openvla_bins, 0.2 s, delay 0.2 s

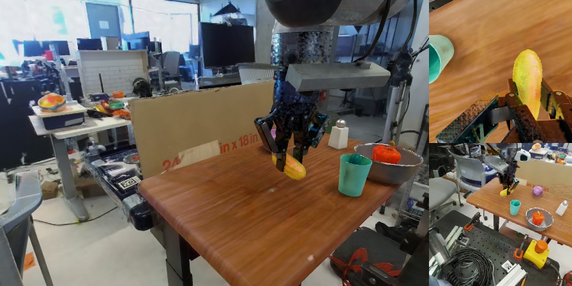R 137 37 453, 2 94 34, -96 11 -25, 29. Camera 253, -1 -94 -35

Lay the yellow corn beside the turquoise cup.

131 130 120 128 147 136 0
